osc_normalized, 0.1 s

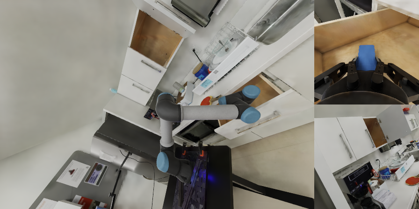R 507 -294 -135, 19 73 -66, 97 -25 0, 45. Camera -50 -759 571, 51 85 -16, 31 -36 -88

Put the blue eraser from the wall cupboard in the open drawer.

[-0.001, -0.002, -0.004, 0.000, 0.000, 0.000, 0.87]
